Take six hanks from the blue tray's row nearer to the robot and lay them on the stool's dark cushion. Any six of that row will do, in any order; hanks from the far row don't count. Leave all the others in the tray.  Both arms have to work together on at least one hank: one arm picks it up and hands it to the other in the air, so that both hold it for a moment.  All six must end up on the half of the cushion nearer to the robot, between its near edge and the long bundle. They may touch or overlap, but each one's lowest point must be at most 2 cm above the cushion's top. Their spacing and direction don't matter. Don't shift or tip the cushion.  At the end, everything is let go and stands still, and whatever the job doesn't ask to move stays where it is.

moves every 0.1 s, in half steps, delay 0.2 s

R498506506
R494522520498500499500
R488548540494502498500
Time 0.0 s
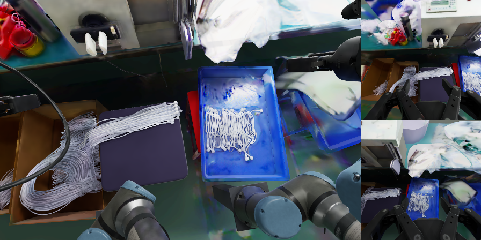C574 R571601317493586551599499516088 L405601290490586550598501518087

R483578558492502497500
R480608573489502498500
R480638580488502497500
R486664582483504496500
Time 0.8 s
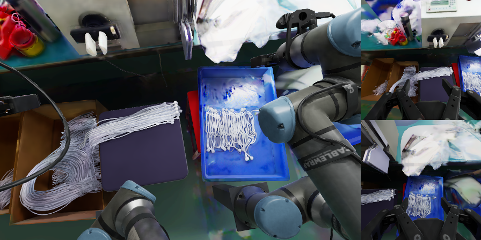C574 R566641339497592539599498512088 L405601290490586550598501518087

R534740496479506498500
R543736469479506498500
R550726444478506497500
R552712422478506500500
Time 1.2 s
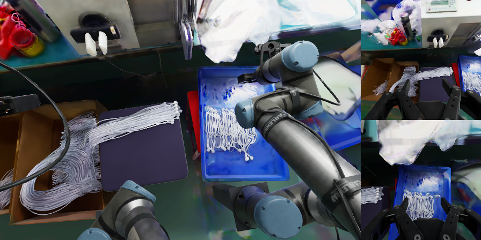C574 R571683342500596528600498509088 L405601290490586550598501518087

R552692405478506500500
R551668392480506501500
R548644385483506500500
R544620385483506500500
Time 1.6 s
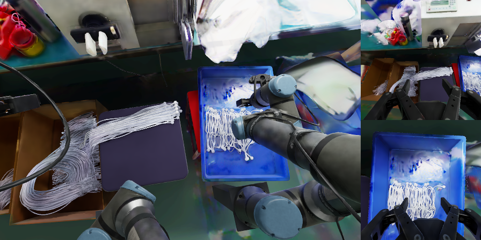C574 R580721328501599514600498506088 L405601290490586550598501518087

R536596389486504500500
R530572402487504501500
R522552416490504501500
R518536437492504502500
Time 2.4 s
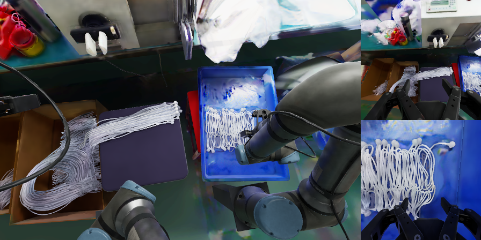C574 R591748298500600500600500501088 L405601290490586550598501518087

hold
hold
R502504501500500500460
R502508501500500500460
R502512504500500500460
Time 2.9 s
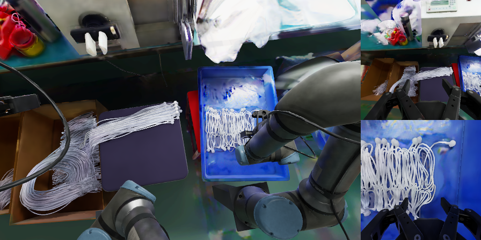C574 R591749297500600500600500501087 L405601290490586550598501518087

R502510504500500500460
R502510504500500500468
R501506503500500500479
R501506503500500500493
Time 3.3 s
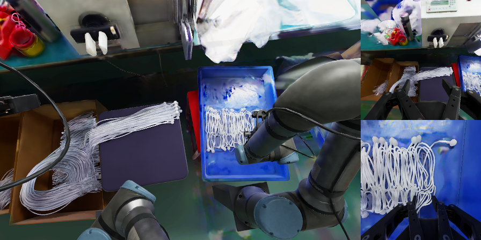C574 R591750298500600500600500501039 L405601290490586550598501518087

R501506503
R500508500
R500506500
R500506500
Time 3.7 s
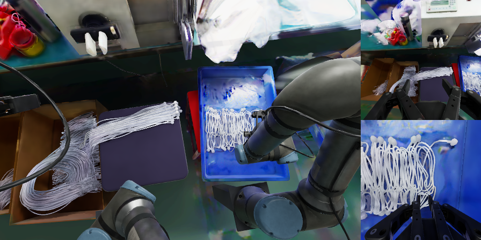C574 R591751298500600500600500501025 L405601290490586550598501518087

R500506500
R499506502
R499504502
R499506502
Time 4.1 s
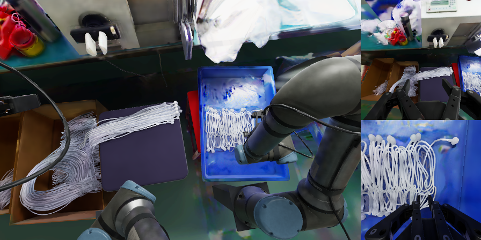C574 R591752298500600500600500501025 L405601290490586550598501518087

R500506500
R500506500
R499506502
R499506502
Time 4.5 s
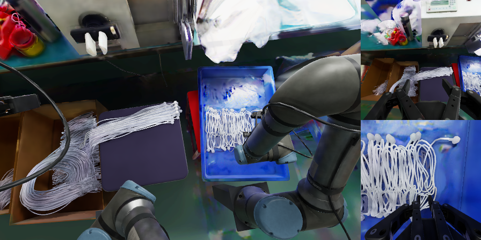C574 R591753298500600500600500501025 L405601290490586550598501518087

R499506502
hold
hold
hold
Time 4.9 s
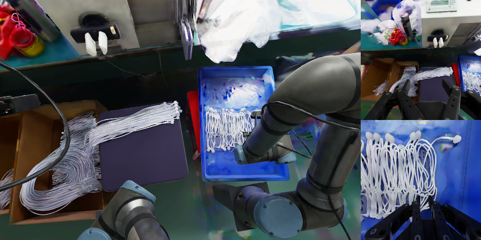C574 R591754298500600500600500501025 L405601290490586550598501518087

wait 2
R500502500
R500504500
R500504500
R502504501
R502504501
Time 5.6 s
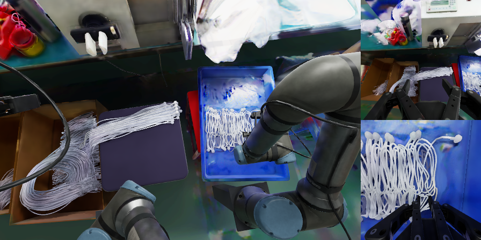C574 R591755298500600500600500501025 L405601290490586550598501518087

R500504500500500500475
R500502500500500500475
R500500500500500500476
R501500498500500500484
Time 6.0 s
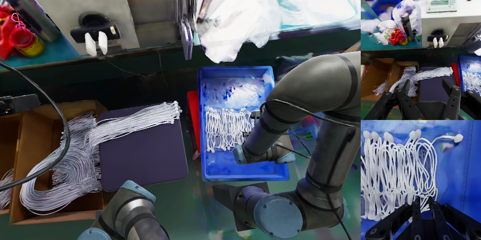C574 R591755298500600500600500501020 L405601290490586550598501518087

R501496498500500500484
R501492498500500500484
R500480500
R500474500
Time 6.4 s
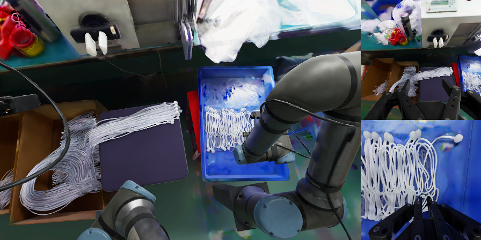C574 R591755298500600500600500501016 L405601290490586550598501518087

R500468500
R501470498
R500468500500516500490
R500468500500532500490
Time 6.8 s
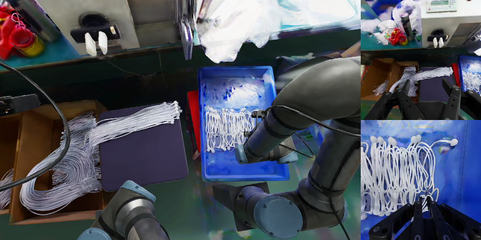C574 R591751298500600500600500501016 L405601290490586550598501518087

R500468500500544500490
R501468498500544500490
R501468498500544500490
R500468500500544500490
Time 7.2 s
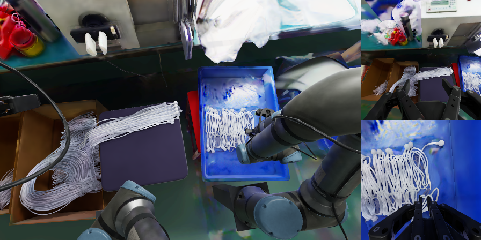C574 R591745298500600500598500482016 L405601290490586550598501518087

R500468500500544500490
R500468500500544500490
R501480498500528500490
R501490498500512500490
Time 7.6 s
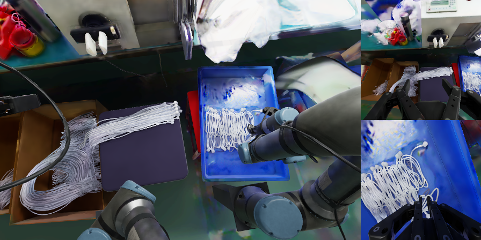C574 R591739298500600500589500455016 L405601290490586550598501518087

R499500497
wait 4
R496498502
R484494509501504503490
R469490518501508506490
R451482527502514508490
